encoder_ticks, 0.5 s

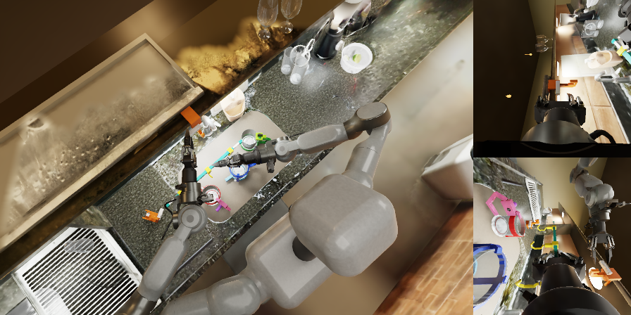R joints 6 23 -78 119 -30 2 27, 415 29 210, 44 90 1, 0 -1 100, 12. L joints -24 -21 57 -136 7 34 1, 502 52 409, 82 -57 1, 1 0 -100, 56. Camera 132 133 1272, 23 -18 -96, -62 -79 0
2112,2311,1165,3400,1710,2068,2357,12,1774,1810,2701,496,2126,2434,2059,56

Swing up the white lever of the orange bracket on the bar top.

2112,2311,1165,3400,1710,2068,2357,0,1774,1808,2702,491,2127,2432,2060,57
